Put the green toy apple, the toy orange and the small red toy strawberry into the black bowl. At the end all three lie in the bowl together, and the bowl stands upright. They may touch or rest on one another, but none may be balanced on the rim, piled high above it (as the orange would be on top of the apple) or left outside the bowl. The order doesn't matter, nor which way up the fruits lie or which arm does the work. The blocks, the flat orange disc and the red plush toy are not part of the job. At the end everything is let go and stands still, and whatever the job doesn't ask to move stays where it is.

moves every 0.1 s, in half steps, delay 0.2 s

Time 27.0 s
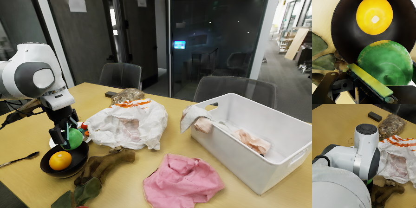C529 R414600363501600500494500600074e413482255

R499498493
R497502497
hold
hold
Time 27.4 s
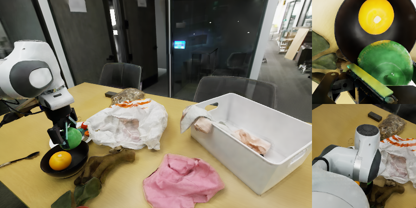C529 R414599362500600501493499600074e413482252

hold
hold
hold
hold
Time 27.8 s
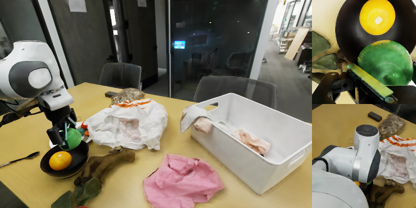C529 R414599361500600501493499600074e412482252

R500500504
R500500504
R500500504
R500498504
R500498504
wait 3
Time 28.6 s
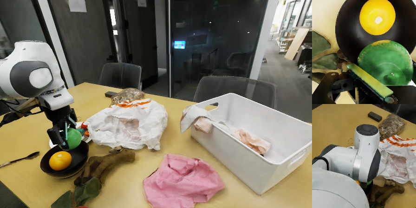C529 R414599361500600500493500600074e412482253

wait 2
R501514498
R502528496
R502552494500504500490
R504574495502506501490
R503580499503506499490
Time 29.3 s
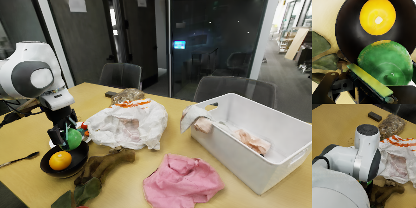C529 R414600361500600499493501600074e413482255

R503576499
R499566502
R501556503
R501550503505500498490
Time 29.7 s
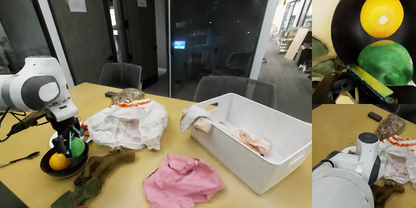C529 R414610361499600498495502600074e413482260

R502546501505500498490
R502534501505500498490
R503522499505500498490
R503512499506500496514
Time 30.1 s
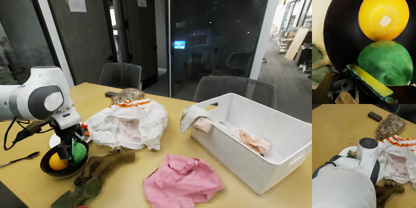C529 R414617361499600497496503600074e414483265

R503506499506500496514
R503504499506500496514
R503504499506500496507
R503504497
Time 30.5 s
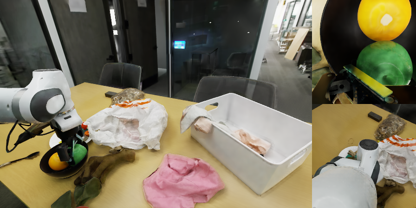C529 R414619361499600497496503600084e414483267

R504502495
R504498495
R503496497
R503494499
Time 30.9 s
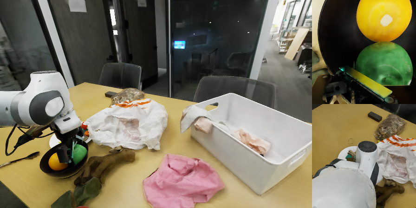C529 R414620361500600499496501600088e414483267

R503494499
R502496501
R501498498
hold
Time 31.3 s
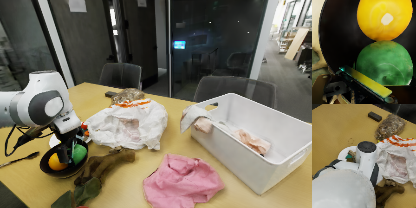C529 R415619361500600500496500600088e414483266

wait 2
R500482500
R500464500
R499432502
R497404501
R488384528497482501500
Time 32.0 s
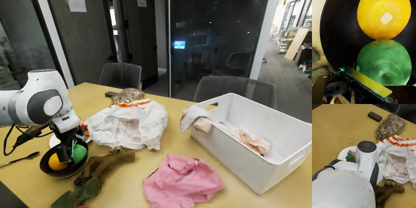C529 R415617361501600501496499600088e414482264

R478374551496466500500
R462404593492438499500
R450438625489418495500
R445478642485406494470
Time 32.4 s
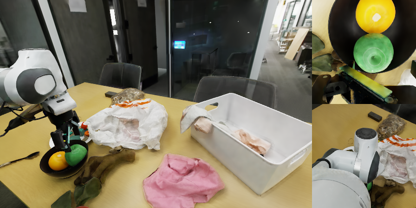C529 R414602364502600501488499599088e413482258

R443508652481400494470
R446524655477398492473
R448528656477396492483
R448530661479396493492
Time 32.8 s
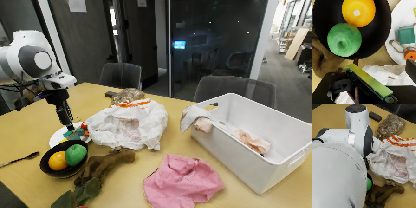C529 R407593381508600501447503585070e413484269

R445530662479396493500
R448548656481402494500
R447566652482410492500
R458576621485430495500
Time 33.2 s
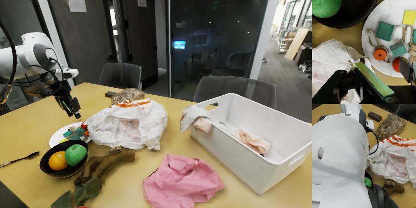C529 R400595401514599500413512548058e412491290

R466578594486450496500
R479560558487468499500
R488536534490480498500
R492518518492488499500
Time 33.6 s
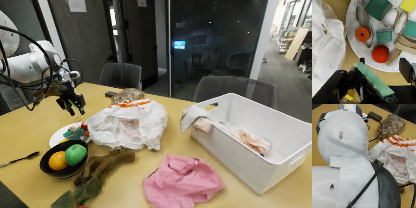C529 R395604417517599500403517517058e411501305

R493508510494492499500
R493506506494492499500
R492510503494492499500
R492512503496494500500
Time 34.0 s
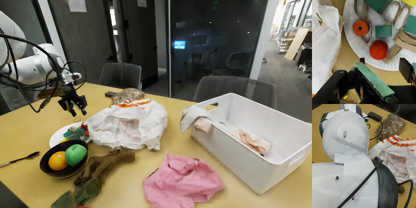C529 R395605420517599500402517513058e411504309

R494514504
R498510504
R503504503
R504498502
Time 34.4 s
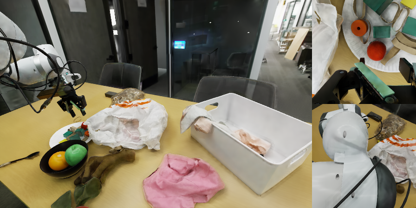C529 R393607420517598498402517510058e410505310

R504496500
R501496498
R500498496
R500498496
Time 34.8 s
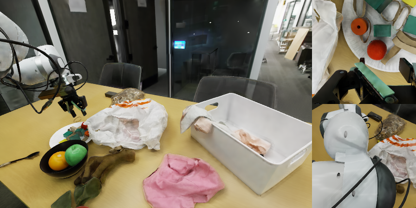C529 R394607421517598498402517510058e410506311

R500498496
R500498496
R500498496
R500498496
R502512496
R503528497
R507558499
R510586502
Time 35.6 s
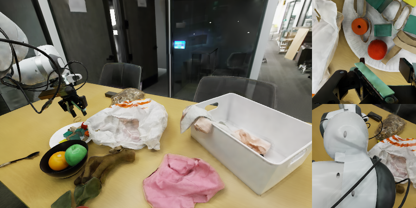C529 R394607421518598498402518510058e410506311

R508596506
R508594508
R507578509
R505562509
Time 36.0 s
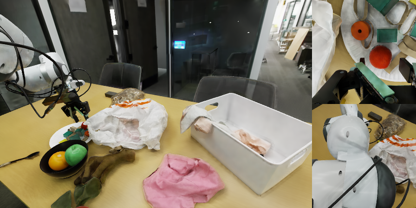C529 R396617420517598496402518510058e411508313

R504540511
R502524512
R500514511505500498460
R500510511505500498460
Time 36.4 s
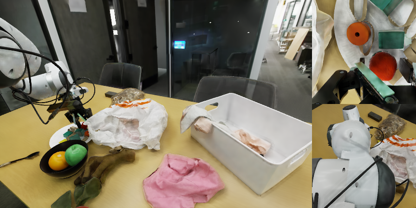C529 R397625419517599496402517510058e411511315

R500510511505500498460
R500510511505500498460
R500510509505500498460
R499510506503502499460
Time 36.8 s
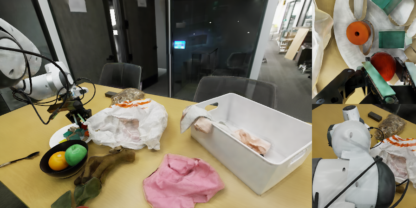C529 R397625420517599496402517509041e411511316

R499510502502502501460
R499510502
R499510502
R500508500
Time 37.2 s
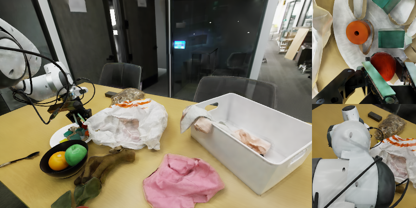C529 R397625421517598498402518510041e411511316

R500508500
R500508500
R500508500
R500508500
R500508500
R500508500
R500508500
R500508500
R500508500
R500508500
R500508500
R500508500
R500508500
R500508500
R496494500
R494478499
R488440502
R482404501
R478362490
R477332473496498505490
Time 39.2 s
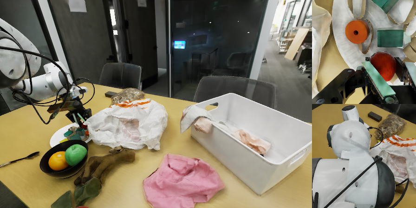C529 R396624422517598499402517510041e411510315

R487344429496498509490
R499370391494496515490
R519418347492492518490
R535456314492490518490
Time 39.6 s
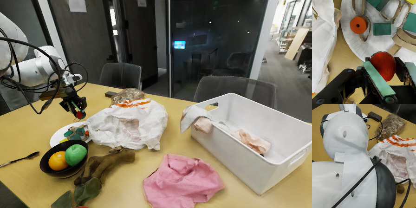C529 R394606421516599502402516511041e411504309

R542478302496490520490
R543486296498490521490
R538486307501492518490
R534484321502492516490
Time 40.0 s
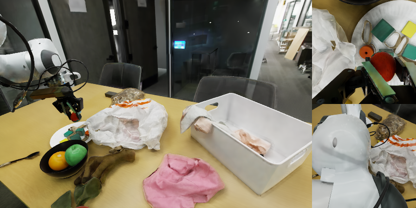C529 R398601402509600499401509509041e413492292

R523482355503492512490
R517480385502494510490
R508478427503494508490
R501480457503496508490
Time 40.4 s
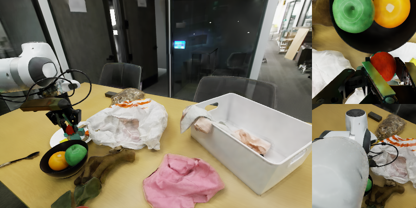C529 R404602380503600498400503507041e413484274

R497480477501496507490
R497482488501496507490
R495482491501496507490
R495482491501496507490
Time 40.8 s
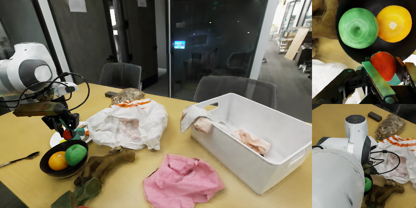C529 R405601373503600499400503507041e412483267

R497484492500496504490
R499486493
R499492493
R499496493
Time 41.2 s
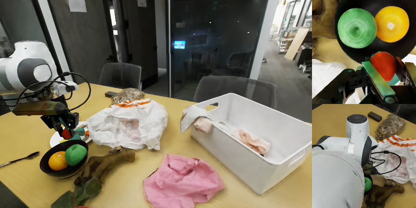C529 R404600373500600500400500506041e412483265

R500500496
R500502496
hold
hold
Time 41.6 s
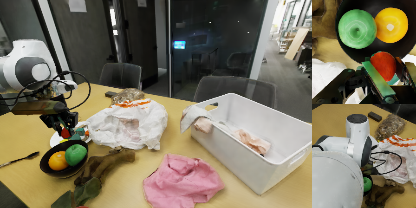C529 R404599372500600500400500505041e412482264

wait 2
R498500504
R498500504
R498500504
R498500504
R499514502
R499528497
R499556497500502500490
R499580497
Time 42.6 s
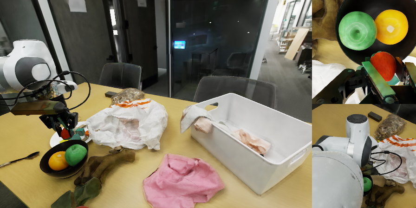C529 R404599372500600499400500505041e412483264

R499586502
R501582503
R502572505505504498490
R503562508506504496490
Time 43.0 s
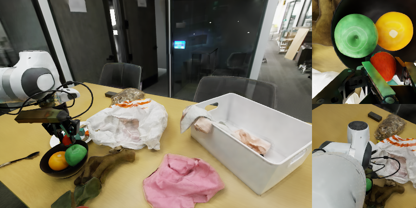C529 R404608370499600497400499505041e412483268

R504556506506504496490
R507552505504504495490
R507538505504502495490
R507526505504502495490
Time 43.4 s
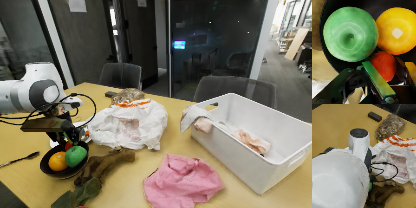C529 R404616371498600498400498506041e413484274

R505516504504502495514
R505510504504502495513
R505508504504502495513
R505508504506502496507
